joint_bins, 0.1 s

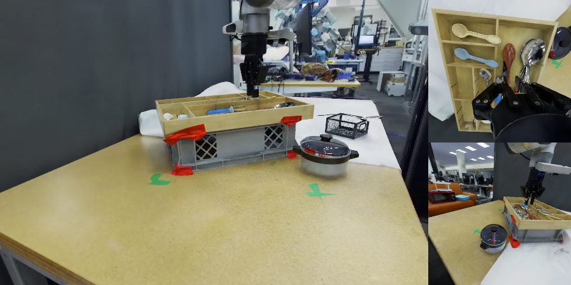R joints -12 43 7 -77 -5 120 -66, 732 -99 186, 0 0 -100, -87 50 0, 30. Camera 322 575 315, 61 -71 -35, -77 -64 -4

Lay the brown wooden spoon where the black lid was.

128 129 128 126 128 131 128 86
